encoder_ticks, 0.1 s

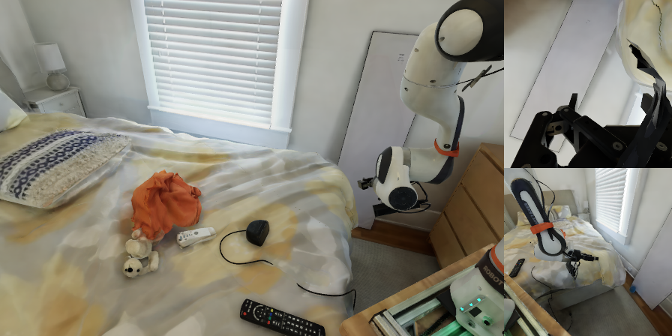R joints 18 33 -20 -145 -141 124 160, 496 -162 118, 69 -59 -42, 45 81 -38, 88. Camera -68 646 712, 75 -35 -56, -40 -91 4
2249,2427,1825,399,444,3456,3871,88

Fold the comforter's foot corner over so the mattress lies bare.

2172,2471,1825,451,340,3475,3895,88
